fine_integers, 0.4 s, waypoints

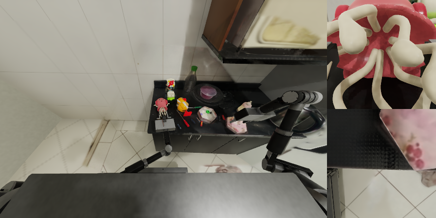R 467 -511 127, 19 1 -98, -1 -100 -1, 82. L 602 1 56, 99 12 0, 12 -99 0, 52. Base. Head 0 52. Camera 146 1 665, 63 -1 -78, 0 -100 0
46660,-51096,12670,-31182,103,-3060,8197,60171,81,5607,-21584,-1251,-21570,5197,0,0,0,1,8990

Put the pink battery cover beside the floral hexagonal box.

46660,-51095,12668,-31178,120,-3051,8197,59171,85,8607,-20568,1182,-20353,1120,-39,-16,-2,0,8958
